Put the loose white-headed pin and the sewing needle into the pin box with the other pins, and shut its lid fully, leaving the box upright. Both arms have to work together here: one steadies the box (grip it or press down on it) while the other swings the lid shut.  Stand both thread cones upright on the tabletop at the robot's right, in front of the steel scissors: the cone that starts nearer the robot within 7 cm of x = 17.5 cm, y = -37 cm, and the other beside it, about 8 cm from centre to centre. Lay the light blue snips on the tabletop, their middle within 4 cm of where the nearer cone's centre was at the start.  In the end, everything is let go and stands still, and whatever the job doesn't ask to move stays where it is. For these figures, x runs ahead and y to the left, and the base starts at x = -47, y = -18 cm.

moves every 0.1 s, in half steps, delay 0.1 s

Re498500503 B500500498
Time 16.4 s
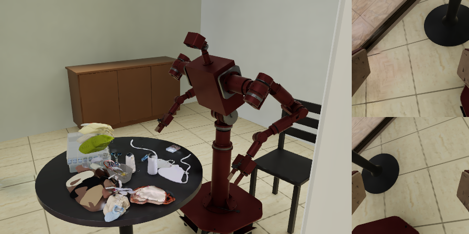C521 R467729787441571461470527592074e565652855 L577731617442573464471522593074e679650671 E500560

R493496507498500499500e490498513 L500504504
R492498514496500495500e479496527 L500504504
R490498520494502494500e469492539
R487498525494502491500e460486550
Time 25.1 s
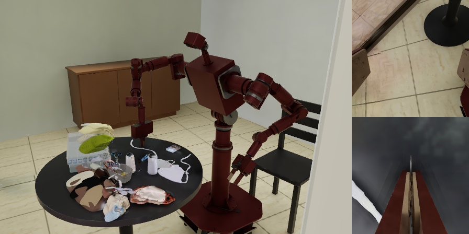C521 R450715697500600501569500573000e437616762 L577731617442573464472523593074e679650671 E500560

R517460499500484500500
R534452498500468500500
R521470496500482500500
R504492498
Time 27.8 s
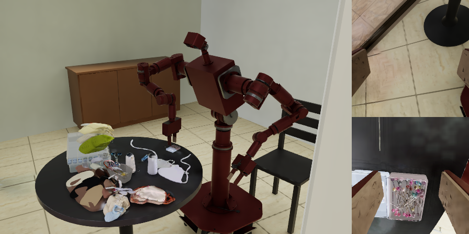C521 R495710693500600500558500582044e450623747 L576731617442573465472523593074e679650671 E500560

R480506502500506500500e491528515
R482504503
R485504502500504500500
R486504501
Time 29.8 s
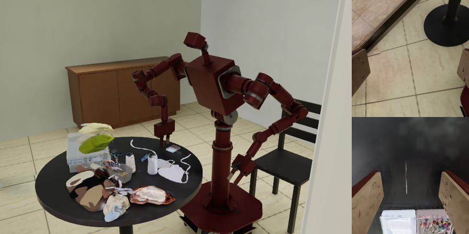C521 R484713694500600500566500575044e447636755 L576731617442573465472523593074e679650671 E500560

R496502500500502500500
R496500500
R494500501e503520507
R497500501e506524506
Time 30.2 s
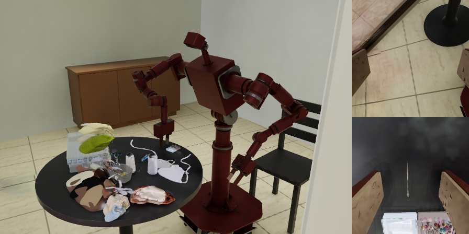C521 R483713694499600500567500575044e447637755 L576731617442573465472523593074e679650671 E500560

R500502500
hold
hold
hold
R501500498500502500478
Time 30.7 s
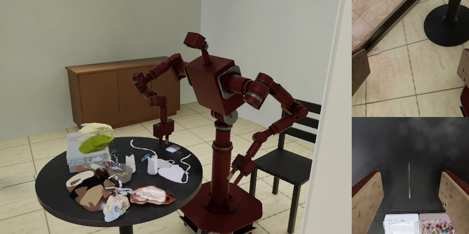C521 R483713694500600500567500574044e448639756 L576731617442573465472523593074e679650671 E500560

R501502498500502500478
R502502497500500500494
R502502497
R502502497e512520500
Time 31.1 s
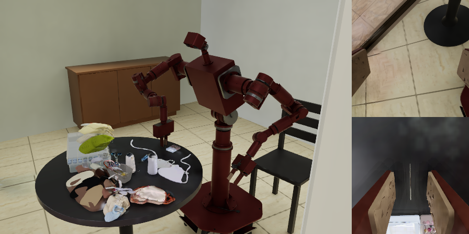C521 R483714694500600500567500574024e448640756 L576731617442573465472523593074e679650671 E500560

R502502497e512524500
R505504496
R505504496
R504502498
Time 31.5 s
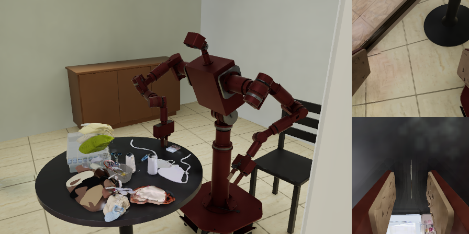C521 R484714693500600500567500574024e450643756 L576731617442573465472523593074e679650671 E500560

R502502497
R502502497e512520500
R501502498e512524503
R503504499
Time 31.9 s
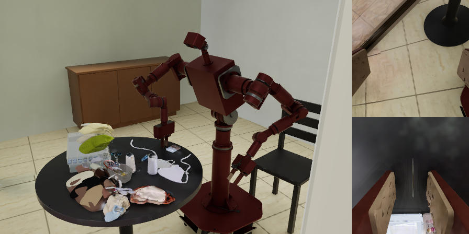C521 R484715693500600500567500574024e451645755 L576731617442573465472523593074e679650671 E500560

R502506501
R500506500
R500504500
R500504500
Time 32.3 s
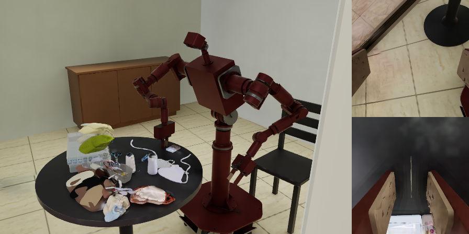C521 R484716693500600500567500574024e452647756 L576731617442573465472523593074e679650671 E500560

R501506498e511520502
R501504498e512522503
R500500500
R500500500
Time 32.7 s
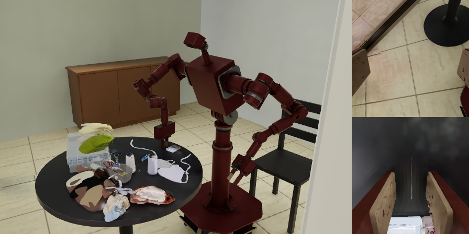C521 R484716693500600500567500574023e453648756 L576731617442573465472523593074e679650671 E500560

hold
hold
R500500500500500500477
R500500500500500500477
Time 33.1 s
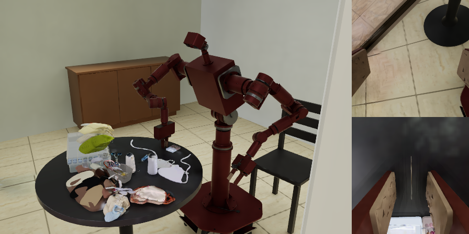C521 R484716693500600500567500574000e452648756 L576731617442573465472523593074e679650671 E500560

hold
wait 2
R500486500
R500472500
R519460500500484500500
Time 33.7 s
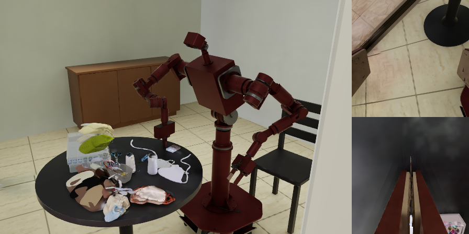C521 R485713693500600500567500574000e452647755 L576731617442573465472523593074e679650671 E500560

R537452501500468500500
R523470500500480500500
R504492498
hold
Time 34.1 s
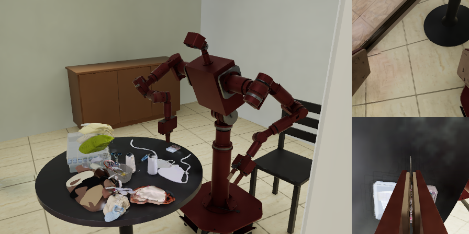C521 R489707693500600500556500583000e453644753 L576731617442573465472523593074e679650671 E500560

hold
hold
R510502495499498502500
R521506489
R524506487500496500500
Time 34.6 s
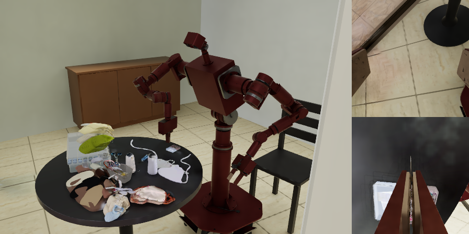C521 R491708692499600500555500583000e454644752 L576731617442573465472523593074e679650671 E500560

R524504487
R524504487500498500500
R524506487500496500500
R523506489
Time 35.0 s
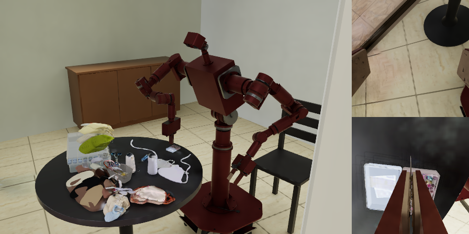C521 R496709689499600501553500585000e458645748 L576731617442573465472523593074e679650671 E500560

R522504488500498500500
R515510491
R510518495e514518499
R507516497e511518502
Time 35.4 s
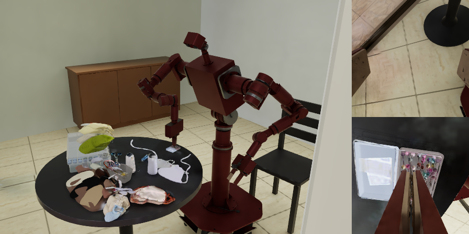C521 R499712687499600500552500585000e461646747 L576731617442573465472523593074e679650671 E500560

R503510499
R500504500498500499514
R501502498498500499509
R500500500
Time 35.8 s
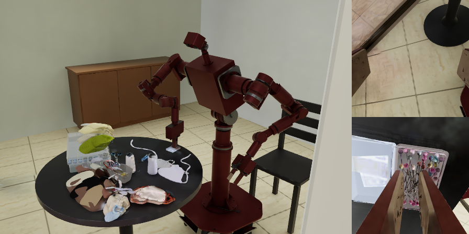C521 R500713687500600500552500585010e462648747 L576731617442573465472523593074e679650671 E500560

hold
hold
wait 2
R498480499
R498460499
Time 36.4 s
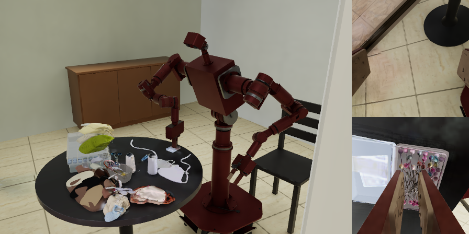C521 R500711687500600500552500585009e461646747 L576731617442573465472523593074e679650671 E500560

R475448494500484500540
R451440489500468500540
R443438486499466502538
R441438485499466502525
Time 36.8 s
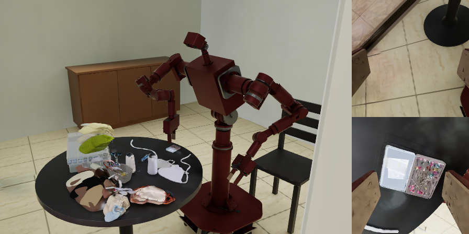C521 R492699685500600500534501594069e457638746 L576731617442573465472523593074e679650671 E500560

R443438486500466500505
R443438486500466500500
R443438486500466500500
R443440486500468500500
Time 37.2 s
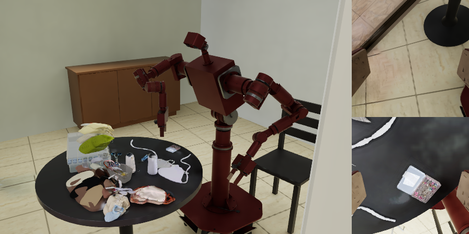C521 R480686682500600500506500600074e453628746 L576731617442573465472523593074e679650671 E500560

R468466492500484500500
R494492499
hold
hold
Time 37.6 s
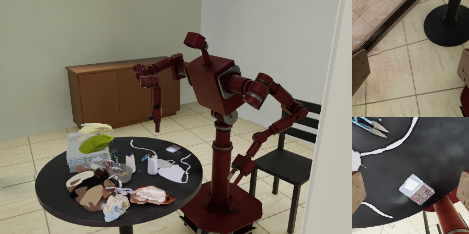C521 R475681681500600500499500600074e451624746 L576731617442573465472523593074e679650671 E500560

B504503502
B507507504
B511510505
B514513506
B515513506
B515513507
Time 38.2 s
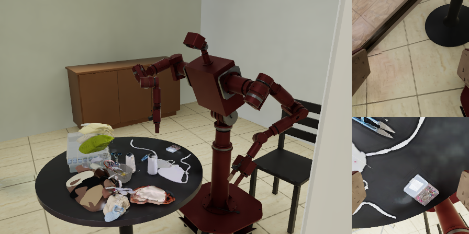C521 R474681676500600500498500600074e450624742 L576731614442573464471523593074e679650668 E500560

B515513507
B514513507
B514513507
B514513507
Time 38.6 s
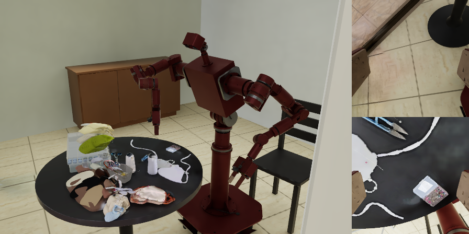C521 R474681670500600500497500600074e448624735 L577731609442573463470523593074e678650665 E500560

B515513506
B515513506
B515513507
B515513507
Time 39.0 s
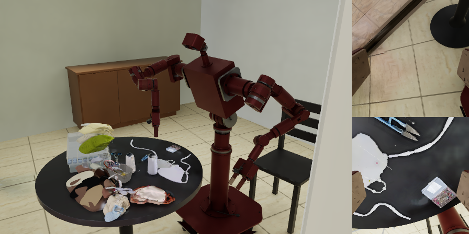C521 R473681664500600500496500600074e447624729 L577731604443573463469523592074e678650661 E500560

B515513507
B515513507
B515513507
B515513507
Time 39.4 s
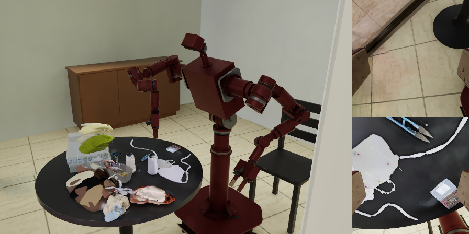C521 R473681658500600500494500600074e446624722 L577731599443573462467523592074e677650658 E500560

B514513507
B514513507
B514513507
B515513507
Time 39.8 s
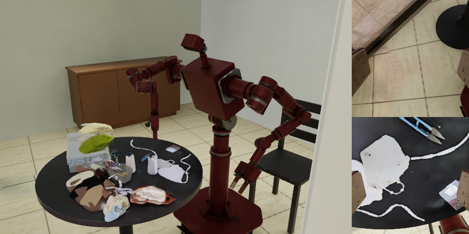C521 R473681652500600500493500600074e445624715 L578731595444573461466523591074e677650654 E500560

B515513506
B515513506
B515513507
B515513507
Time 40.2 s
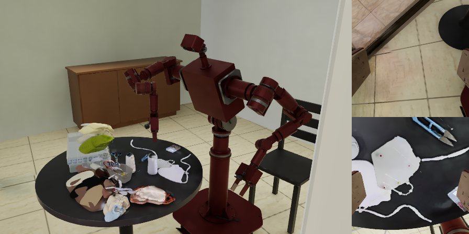C521 R472681645500600500492500600074e443624709 L578731590444573460465523591074e677650651 E500560

B515513507
B515513507
B515513507
B515513507
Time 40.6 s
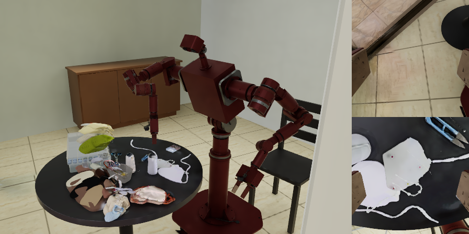C521 R472681639500600500490500600074e442624702 L579731585445573460464523590074e676650647 E500560

B514513507
B514513507
B514513507
B515513507
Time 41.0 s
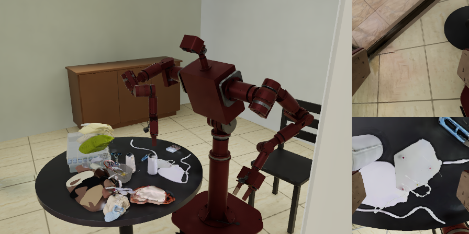C521 R472681633500600500489500599074e441624695 L579731580446573459462523590074e676650644 E500560

B515513506
B515513507
B515513507
B515513507
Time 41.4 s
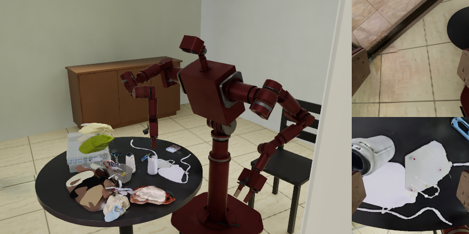C521 R472681627500600500488500599074e441624689 L580731575446573458461523589074e676650640 E500560

B515513507
B515513506
B515513506
B515512507
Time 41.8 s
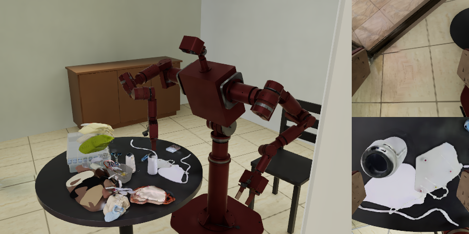C521 R472681620500600500486500599074e440624682 L581731570447573457460523589074e676650637 E500560

B514512507
B511509505
B507506503
B504503502
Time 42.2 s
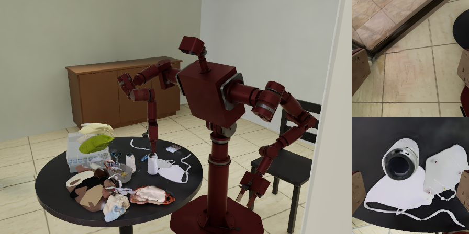C521 R472681615500600500485500599074e439624677 L581731567447573457459523588074e676650634 E500560

hold
hold
hold
R495510496
R491520492
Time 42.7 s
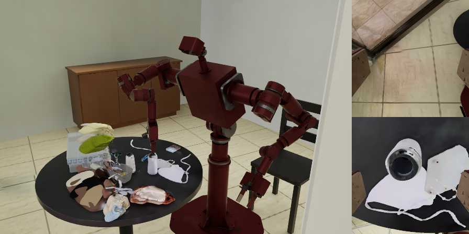C521 R472682615500600500485500599074e439624676 L581731566447573457459523588074e676650634 E500560

R491524492
R492524494
R492520494
R495522496500500503492
